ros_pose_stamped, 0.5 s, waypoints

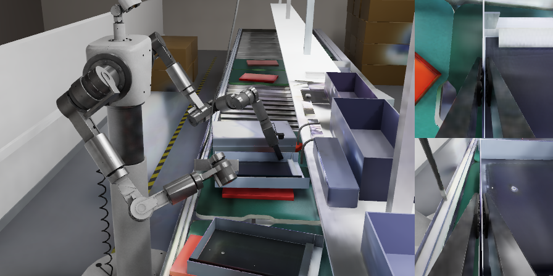R 373 -38 90, -8 84 -54, 100 9 -1, 3. L 637 183 79, 42 3 -91, 9 -100 0, 3. Camera 518 -1776 872, -10 93 -34, 99 10 0
right_pose: {position: {x: 0.3729, y: -0.0379, z: 0.0898}, orientation: {x: -0.594, y: -0.646, z: -0.322, w: 0.356}}
right_gripper: {position: 0.0029}
left_pose: {position: {x: 0.6372, y: 0.1833, z: 0.0794}, orientation: {x: -0.976, y: -0.043, z: -0.213, w: 0.008}}
left_gripper: {position: 0.0030}

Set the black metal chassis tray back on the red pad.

right_pose: {position: {x: 0.3677, y: -0.0465, z: 0.0718}, orientation: {x: -0.608, y: -0.631, z: -0.334, w: 0.347}}
right_gripper: {position: 0.0000}
left_pose: {position: {x: 0.6448, y: 0.1590, z: 0.0594}, orientation: {x: -0.977, y: -0.014, z: -0.214, w: 0.005}}
left_gripper: {position: 0.0000}
